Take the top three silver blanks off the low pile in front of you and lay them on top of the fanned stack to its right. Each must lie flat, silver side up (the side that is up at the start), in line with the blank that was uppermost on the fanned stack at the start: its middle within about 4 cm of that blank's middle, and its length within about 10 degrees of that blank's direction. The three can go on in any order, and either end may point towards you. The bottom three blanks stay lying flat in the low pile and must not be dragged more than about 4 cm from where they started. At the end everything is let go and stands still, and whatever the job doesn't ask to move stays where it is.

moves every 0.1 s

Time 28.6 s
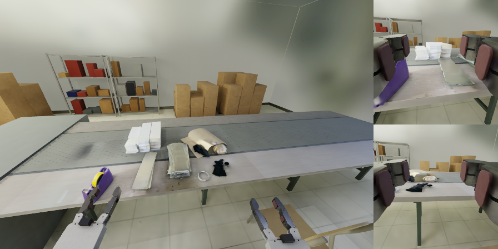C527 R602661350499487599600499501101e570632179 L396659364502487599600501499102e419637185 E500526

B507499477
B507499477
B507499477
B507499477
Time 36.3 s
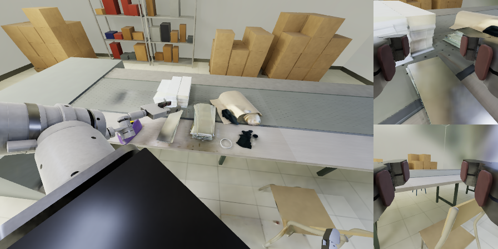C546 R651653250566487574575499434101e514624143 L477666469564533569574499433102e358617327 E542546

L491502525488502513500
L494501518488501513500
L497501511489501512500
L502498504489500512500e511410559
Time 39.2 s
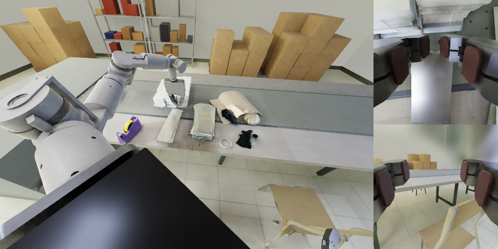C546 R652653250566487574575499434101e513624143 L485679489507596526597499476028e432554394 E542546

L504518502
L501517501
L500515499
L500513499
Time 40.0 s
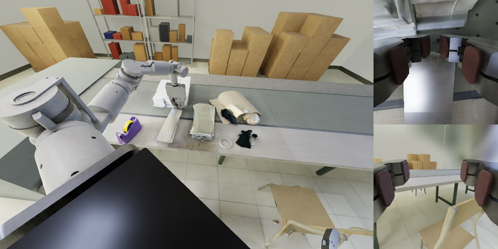C546 R651653250566487574575499434101e514624143 L485688489507597525597500476025e438561393 E542546

hold
hold
hold
hold
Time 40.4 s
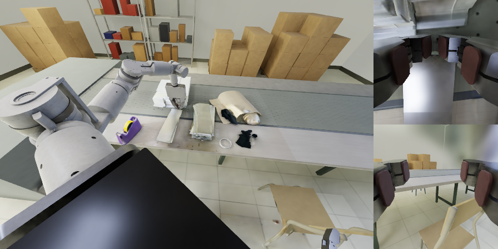C546 R651653250566487574575499434101e514624143 L485689489507597525597500475025e438561393 E542546

hold
hold
hold
hold
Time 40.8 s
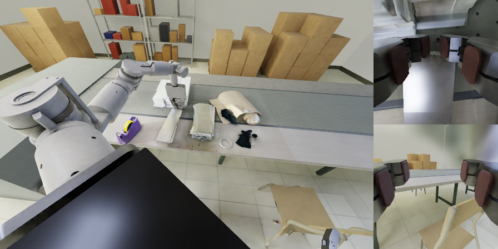C546 R651653250566487574575499434101e514624143 L485689489507597525597500475026e438561393 E542546

R500498500e500498500 L500498500e500497500
Re500498500 L500498500e500497500
Re500498500 Le499499500
Re501499501 Le499500500
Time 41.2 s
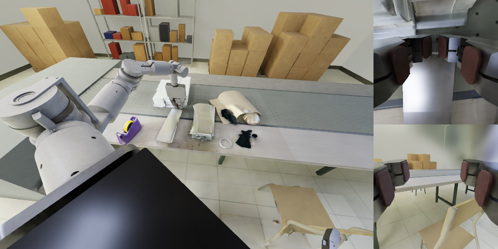C546 R651653250566487574575499434101e513624143 L485689489507597525597499476024e438561393 E542546

Re501499501 Le499500500
Re501499501 Le499499500
hold
hold
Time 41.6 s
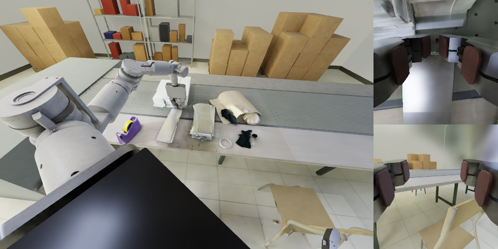C546 R651653250566487574575499434101e513624143 L486688489507597525597499475023e438561393 E542546

hold
hold
hold
hold
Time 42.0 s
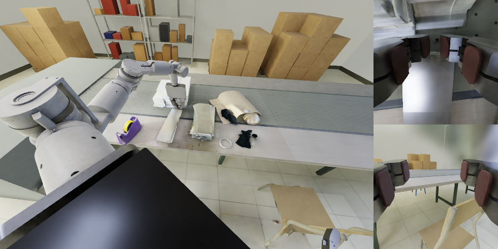C546 R651653250566487574575499434101e513624143 L486688489507597525597499475028e438561393 E542546

hold
hold
hold
hold
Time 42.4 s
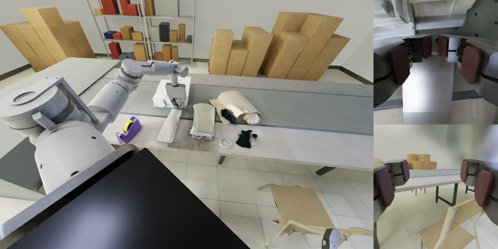C546 R651653250566487574575499434101e513624143 L486688489507597525597499475023e438561393 E542546

hold
hold
hold
hold
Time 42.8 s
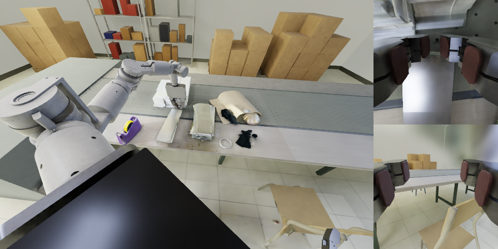C546 R651653250566487574575499434101e513624143 L486688489507597525597499475028e438561393 E542546

hold
hold
hold
hold
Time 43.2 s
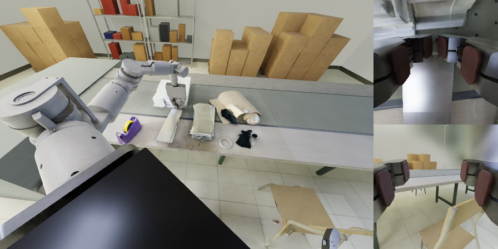C546 R651653250566487574575499434101e513624143 L486688489507597525597499475022e438561393 E542546

hold
hold
hold
hold
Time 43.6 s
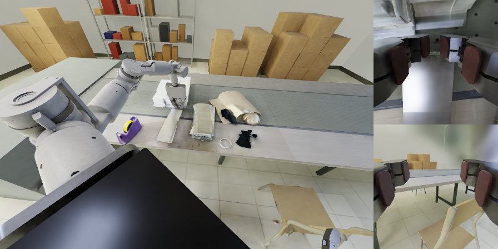C546 R651653250566487574575499434101e513624143 L486688489507597525597499475027e438561393 E542546

hold
hold
hold
hold
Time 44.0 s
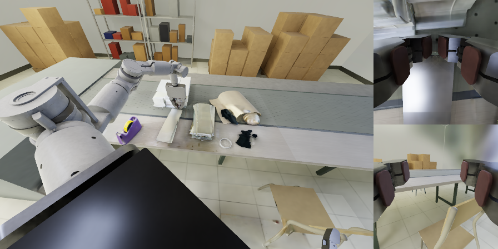C546 R651653250566487574575499434101e513624143 L486688489507597525597499475024e438561393 E542546

hold
hold
hold
hold
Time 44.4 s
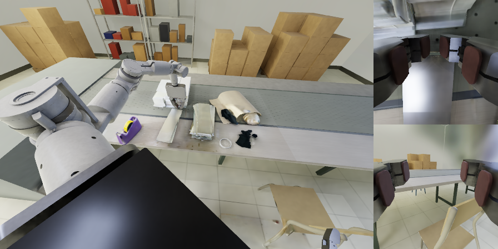C546 R651653250566487574575499434101e513624143 L486688489507597525597499475026e438561393 E542546

hold
hold
hold
hold
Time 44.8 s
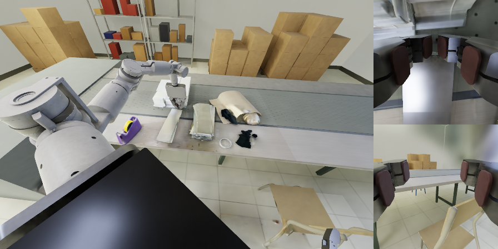C546 R651653250566487574575499434101e513624143 L486688489507597525597499475023e438561393 E542546

hold
hold
hold
hold
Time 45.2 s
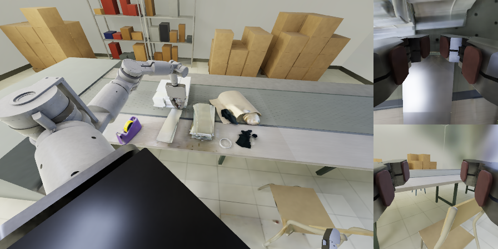C546 R651653250566487574575499434101e513624143 L486688489507597525597499475028e438561393 E542546

hold
hold
hold
hold
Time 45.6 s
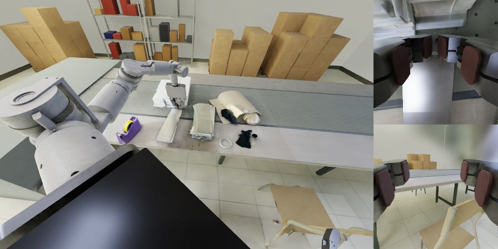C546 R651653250566487574575499434101e513624143 L486688489507597525597499475023e438561393 E542546

hold
hold
hold
hold
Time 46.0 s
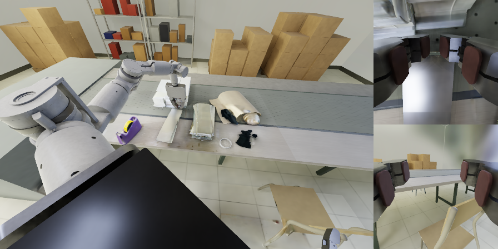C546 R651653250566487574575499434101e513624143 L486688489507597525597499475026e438561393 E542546

hold
hold
hold
hold
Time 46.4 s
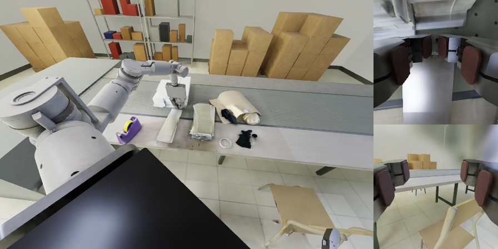C546 R651653250566487574575499434101e513624143 L486688489507597525597499475025e438561393 E542546

hold
hold
hold
hold
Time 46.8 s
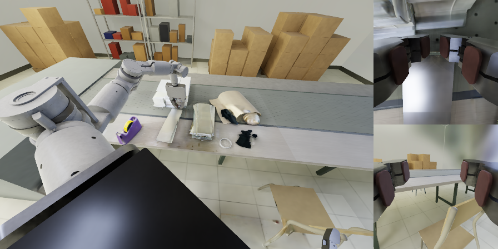C546 R651653250566488574575499434101e513624143 L486688489507597525597499475026e438561393 E542546

B496498500
B492496500
B488494500
B485492500
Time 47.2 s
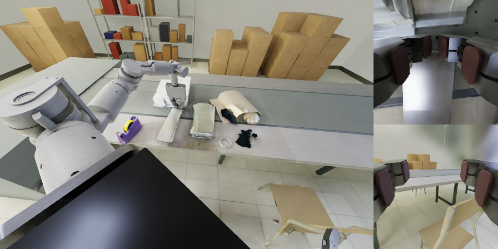C546 R651653250566488574575499434101e513624143 L485688488507597525597499475026e438561393 E542546

B484492500
B488494500
B492496500
B495498500
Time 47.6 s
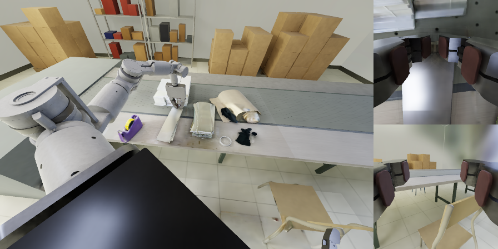C545 R652652255565488575575499434101e514623147 L485688493507597525597499476024e438560397 E542546

hold
hold
hold
hold
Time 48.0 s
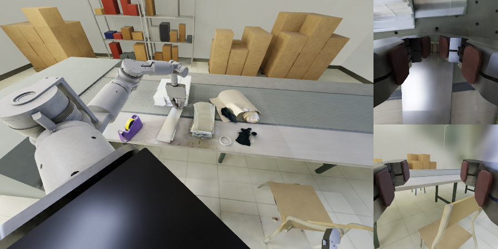C545 R651651252566488574575499434101e513622146 L485686491507597525597499476027e438559396 E542546

hold
hold
hold
hold
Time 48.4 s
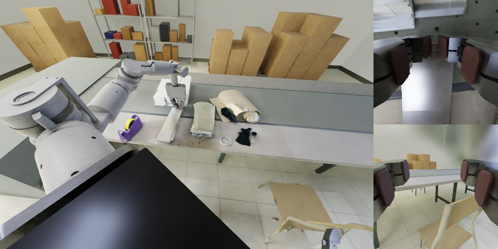C545 R651651252566488574575499434101e513622146 L485686491507597525597499476023e438559396 E542546

hold
hold
hold
hold
